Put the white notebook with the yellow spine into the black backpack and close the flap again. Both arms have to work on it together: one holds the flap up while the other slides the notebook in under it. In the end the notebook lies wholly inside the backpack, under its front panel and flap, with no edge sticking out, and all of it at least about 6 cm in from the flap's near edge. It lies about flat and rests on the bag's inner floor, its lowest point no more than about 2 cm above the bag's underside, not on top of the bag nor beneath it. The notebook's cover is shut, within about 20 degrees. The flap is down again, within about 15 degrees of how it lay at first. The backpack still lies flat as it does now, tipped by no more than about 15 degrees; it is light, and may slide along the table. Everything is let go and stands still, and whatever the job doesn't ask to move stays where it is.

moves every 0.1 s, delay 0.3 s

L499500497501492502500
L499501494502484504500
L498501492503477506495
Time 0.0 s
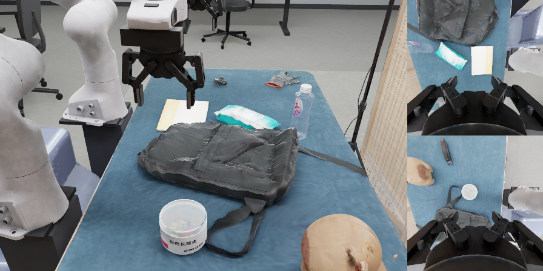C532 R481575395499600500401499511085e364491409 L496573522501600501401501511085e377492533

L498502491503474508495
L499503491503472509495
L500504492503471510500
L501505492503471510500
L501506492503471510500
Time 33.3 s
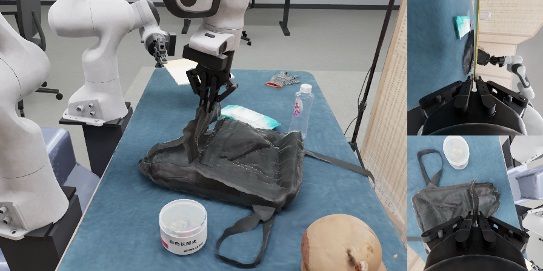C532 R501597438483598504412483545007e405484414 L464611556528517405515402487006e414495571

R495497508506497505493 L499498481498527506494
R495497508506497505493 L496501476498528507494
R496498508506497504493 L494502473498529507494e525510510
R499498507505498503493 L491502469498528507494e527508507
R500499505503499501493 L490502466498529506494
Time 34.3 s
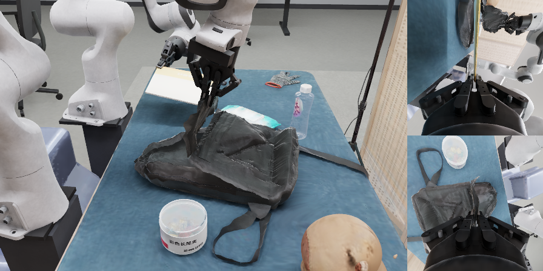C532 R501594438477597509412476542007e407484413 L461609538464516408515404477006e429496571

L485506461501516504494
L486508459502513503494
L488508465502509502494e515501491
L490509463502506502494e513500490
L493508463
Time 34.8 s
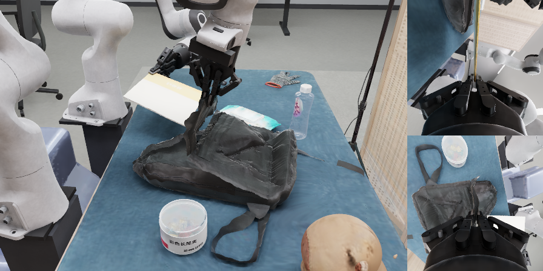C532 R501593439477597510412475541006e407484413 L456609522439513421513404474006e437497567

R499501498 L495508464
R499501498 L496506473
R499501498 L497506477
R500501498 L498507479
R500501498 L499507479
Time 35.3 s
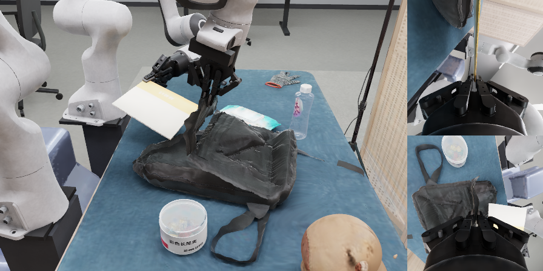C532 R501593439477597510412475541006e407484413 L453610511432512427512404473006e441497564

R500501498 L499507480
R500501498 L499506480
R500501498 L499506481
R500500498 L499506481
R500500498 L499506482
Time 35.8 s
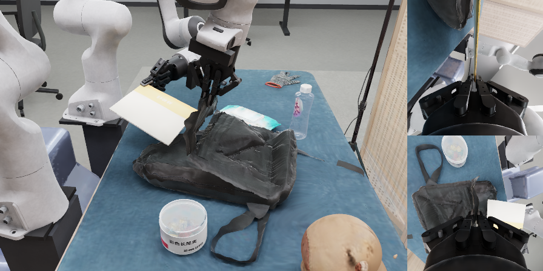C532 R501593439478597510412475541006e407484413 L452611506433512427512405473006e442497563

R500500498 L500505484
R500500498 L500504487
R500499498 L501504489
R500499498 L501504490
R500499498 L501504491
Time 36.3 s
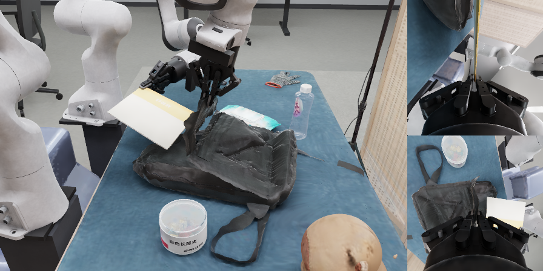C532 R501594439478597509412476541006e407484413 L451612503432513427512405472006e443497563

L501504491
L500503492
L500502494
L500501497
hold
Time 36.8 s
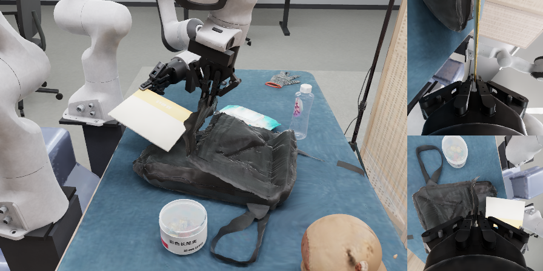C532 R501594439478597509412476541006e407484413 L452613501433513427513405472006e444497563

hold
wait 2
L511503490500495500494
L521506479500489500494
L521506478500489501494
L524508476500491501494
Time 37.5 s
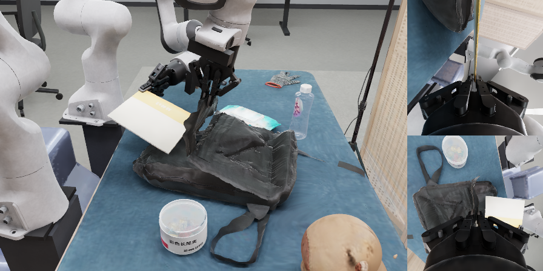C532 R501594438478597509412476542006e407484413 L452613500434513426513405472006e444498564

L528509474500492502494
L524508479500495501494
L531508480499497502494
L537509481499497502494
L533507485e523520510
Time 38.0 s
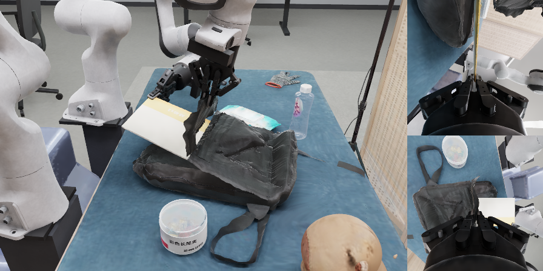C532 R501594438478597509412476542006e407484413 L460616492445514418518406472006e447500566

L537509485e526523509
L539511485
L532510489
L534510486498498500494
L536511484498497500494
